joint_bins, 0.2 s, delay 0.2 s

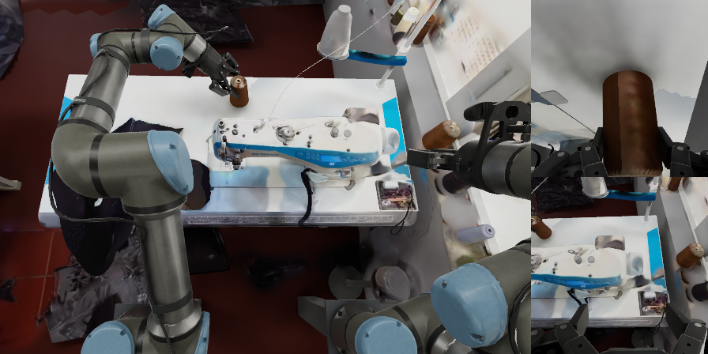R joints -72 -54 -112 -77 84 16, 373 -353 418, 48 2 -88, 0 -100 -2, 87. L joints -86 -142 -57 -91 49 -62, 750 42 76, -20 -66 -72, 96 -28 -1, 58. Camera 148 3 962, 31 -5 -95, -1 -100 5

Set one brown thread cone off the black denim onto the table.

128 128 128 128 128 128 254 128 128 128 128 128 128 91
